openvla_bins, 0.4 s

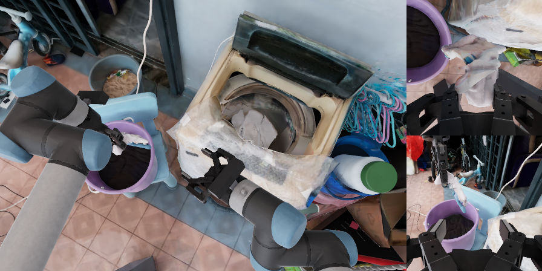R -21 75 686, -67 -37 65, 64 -73 25, 72. L -262 25 767, 35 48 80, 89 9 -45, 36. Camera 1666, 0 -32 -95

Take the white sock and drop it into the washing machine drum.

91 122 138 126 126 120 199 147 124 93 131 167 171 2
